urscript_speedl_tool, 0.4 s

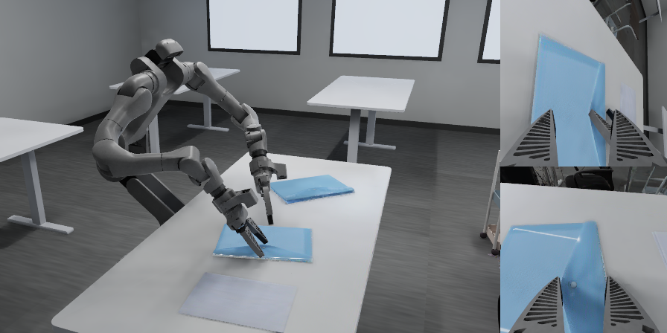R 42 814 1416, 59 80 -9, -17 1 -99, 81. L 74 764 1546, 15 69 -71, -7 -71 -70, 101. Camera 838, 0 34 94, 100 0 0

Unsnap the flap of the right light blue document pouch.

speedl(in_tool([0.000, 0.000, 0.000, 0.00, 0.00, 0.00]), a=5) # right
rq_move(106) # right
speedl(in_tool([0.003, -0.009, 0.031, -0.01, -0.04, 0.05]), a=5) # left
rq_move(38) # left
